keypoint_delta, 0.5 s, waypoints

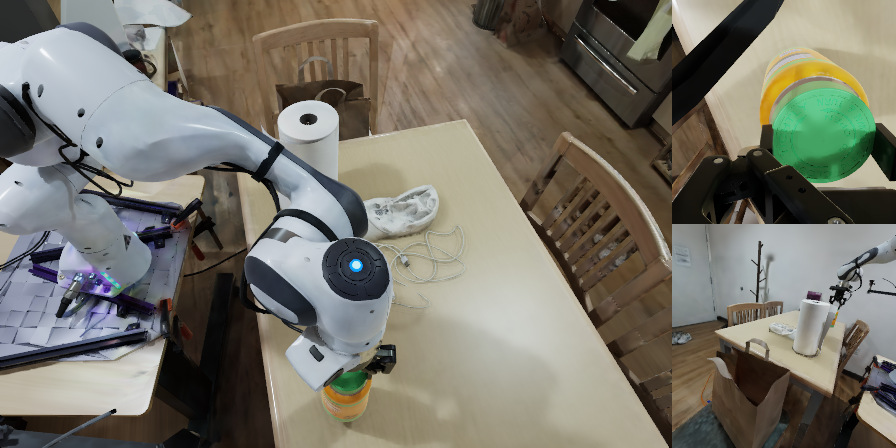R 13 715 198, -1 100 -2, 100 1 -5, 69. Camera 938, -1 82 57, 100 1 0

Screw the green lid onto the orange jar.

R537511443546500480457499529
